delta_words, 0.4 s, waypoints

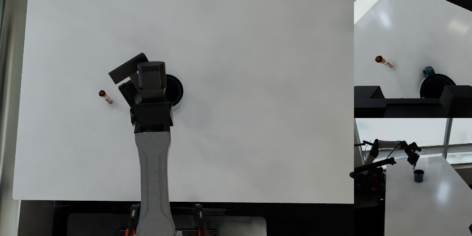R -82 767 182, -33 82 46, 83 2 56, 38. Camera 915, 1 98 17, 100 -1 0

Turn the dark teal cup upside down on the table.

R right 15 down 22 away 17 tipnear 4 ccw 5 tipright 4 close 1
